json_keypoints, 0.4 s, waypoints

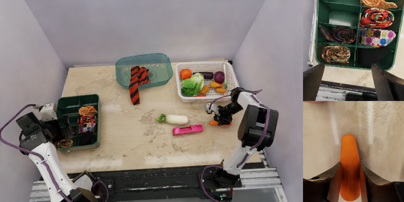R 298 -369 27, -1 42 -91, 99 -11 -6, 30. L 217 419 191, 62 11 -78, 18 -98 1, 86. Camera -97 18 961, 51 -2 -86, -5 -100 -1
{"right": {"points": [299.4, -419.2, 135.8, 273.3, -366.4, 28.2, 323.4, -371.9, 25.2]}, "left": {"points": [142.7, 406.4, 284.8, 225.9, 367.1, 191.5, 207.2, 471.3, 190.8]}}

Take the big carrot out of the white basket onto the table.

{"right": {"points": [303.1, -420.9, 137.4, 285.1, -368.9, 28.6, 328.0, -373.8, 27.7]}, "left": {"points": [142.7, 406.5, 284.9, 226.0, 367.2, 191.6, 207.2, 471.3, 190.9]}}
